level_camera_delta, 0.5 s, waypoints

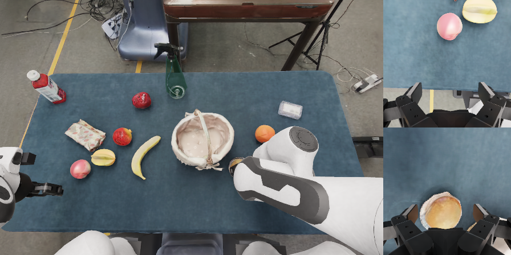R 171 777 153, -21 98 -4, -97 -21 -11, 85. L -456 650 71, 0 100 -1, 100 0 4, 85. Camera 852, -3 92 39, 100 3 0

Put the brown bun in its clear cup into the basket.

R505501518503501499501 L501499499500500500500
